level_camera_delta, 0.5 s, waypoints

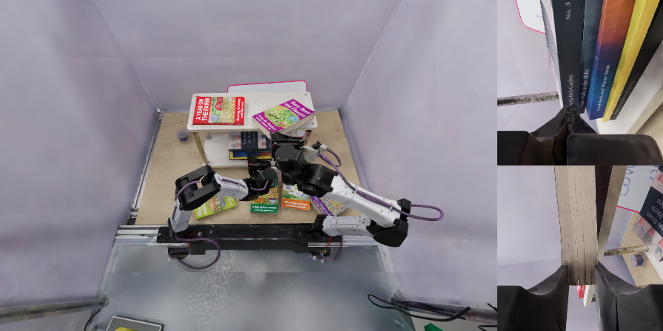R 86 567 441, 1 18 98, 6 98 -18, 22. L 2 806 502, -7 16 98, 4 99 -16, 0. Camera 952, -1 87 49, 100 1 0

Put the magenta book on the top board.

R515505503501510495478 L500500500500500500500
